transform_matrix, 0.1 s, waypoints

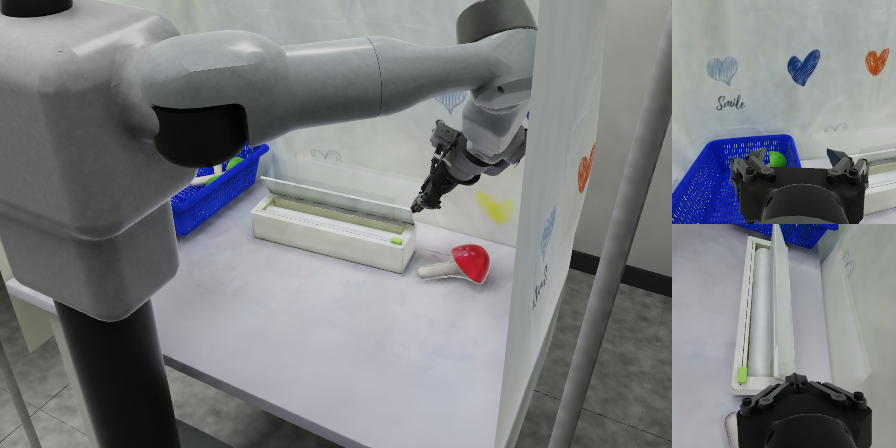R 583 -234 105, 20 54 -82, 94 12 31, 0. L 418 217 221, 96 -14 -25, -15 -99 0, 89. Camera -493 -652 840, 73 40 -56, 48 -88 0
right matrix: -0.262 0.944 0.201 0.583 0.832 0.115 0.542 -0.234 0.489 0.309 -0.816 0.105; gripper: 0.000
left matrix: 0.248 -0.149 0.957 0.418 -0.038 -0.989 -0.144 0.217 0.968 -0.001 -0.251 0.221; gripper: 0.089

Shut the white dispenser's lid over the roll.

right matrix: -0.260 0.944 0.200 0.561 0.831 0.114 0.544 -0.238 0.491 0.308 -0.815 0.103
